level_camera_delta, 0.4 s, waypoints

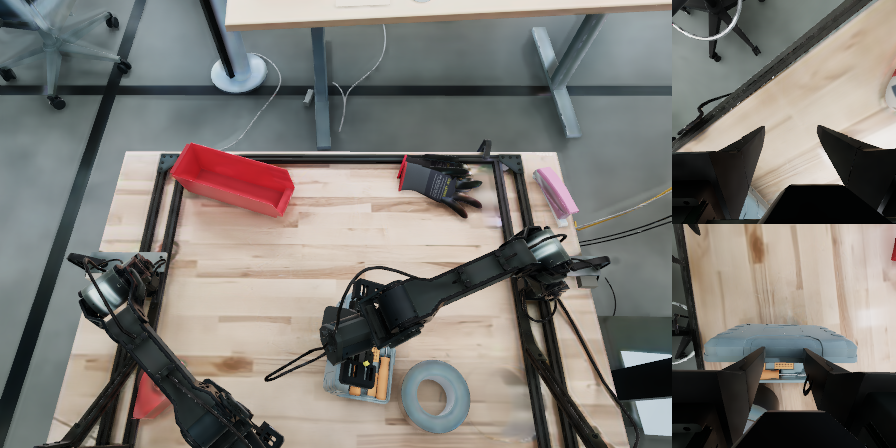R 15 851 163, -31 95 5, 16 0 99, 40. L -197 937 16, 0 100 0, -83 0 56, 65. Camera 1014, -1 90 43, 100 2 0

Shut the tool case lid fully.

R521505496500500502495 L500500500500500500499
